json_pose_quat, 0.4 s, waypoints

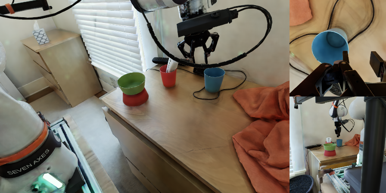R 583 -47 142, 12 -12 -99, -71 69 -17, 39. Camera 115 -388 442, 40 68 -61, 78 -60 -16
{"arm": {"position": [0.583, -0.047, 0.142], "rotation": [0.034, -0.388, 0.918, -0.078], "gripper": 0.039}}

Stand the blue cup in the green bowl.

{"arm": {"position": [0.601, -0.053, 0.130], "rotation": [0.025, -0.390, 0.918, -0.063], "gripper": 0.038}}
